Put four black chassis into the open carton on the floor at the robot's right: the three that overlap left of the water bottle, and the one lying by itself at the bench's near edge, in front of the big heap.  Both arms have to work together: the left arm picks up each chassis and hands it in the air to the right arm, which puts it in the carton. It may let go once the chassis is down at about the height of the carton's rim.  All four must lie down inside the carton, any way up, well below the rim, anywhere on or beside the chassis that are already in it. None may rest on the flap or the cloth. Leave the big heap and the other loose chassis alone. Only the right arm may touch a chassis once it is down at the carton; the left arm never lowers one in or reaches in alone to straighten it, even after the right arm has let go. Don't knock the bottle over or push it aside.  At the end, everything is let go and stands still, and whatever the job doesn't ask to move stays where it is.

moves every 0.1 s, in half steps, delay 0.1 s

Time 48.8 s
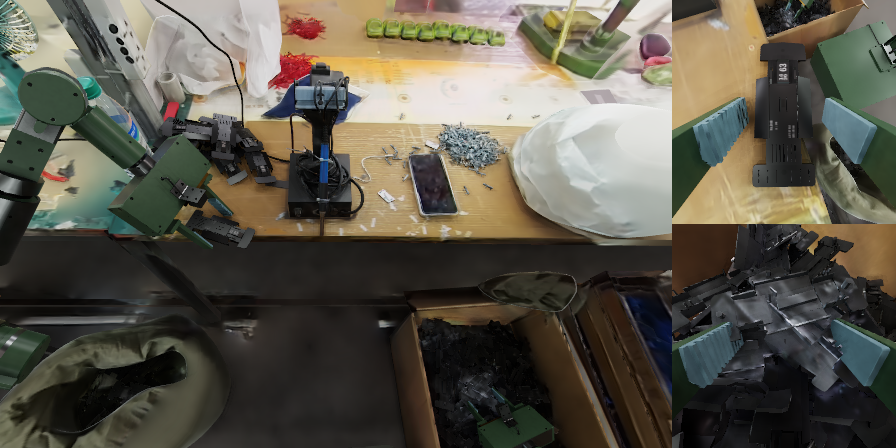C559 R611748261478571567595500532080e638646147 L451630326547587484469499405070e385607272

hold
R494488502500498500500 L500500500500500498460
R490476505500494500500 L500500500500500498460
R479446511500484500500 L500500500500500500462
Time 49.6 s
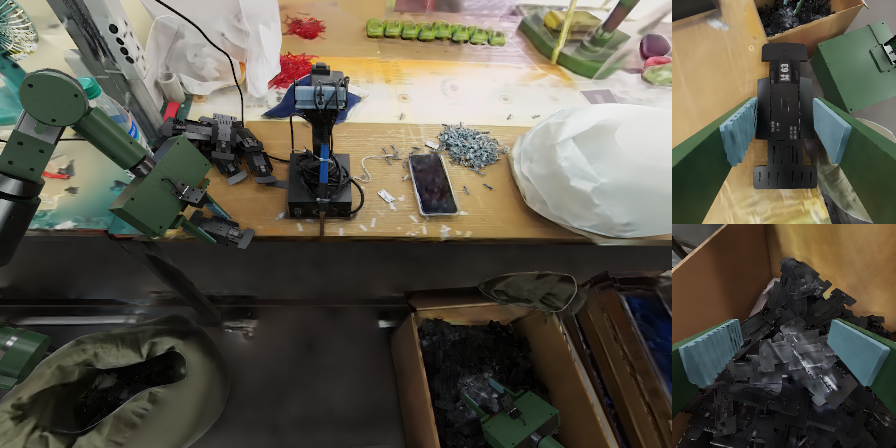C559 R601725266464571560586501551080e650638151 L451631326547587484469500405049e385607272

R447394525500468498500 L500480500
R441394527502468498500 L503458488
R437394527502468500500 L505438476
R435398527500468500500 L513466441500488498490
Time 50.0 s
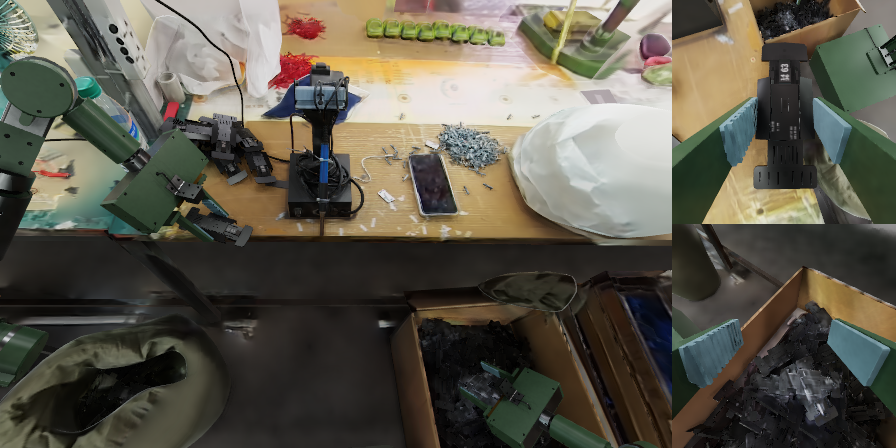C559 R588703271451571550571500570080e658635162 L451623323547587484469499405049e385609271

R430400529500468498500 L523500407500476496490
R426402530502468498500 L549530406498474496490
R424402530502468500500 L568546421498472496490
R420404532502468500500 L585544434500478498490
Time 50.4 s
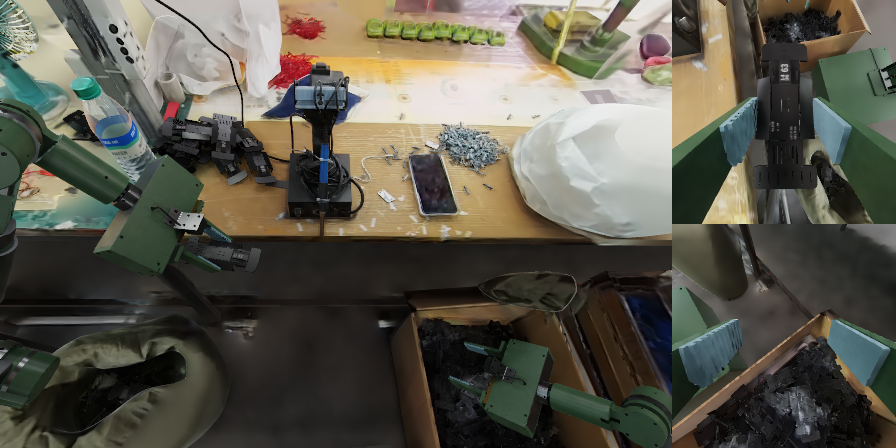C559 R572682277441572536552500585080e659639182 L461625305552585494490500401049e387620266

R416408532502470500500 L593544445500486500490
R412410530502470500500 L596540453500488502490
R410410530502468500500 L596538457500488502490
R408410531502468502500 L580530466500492502490
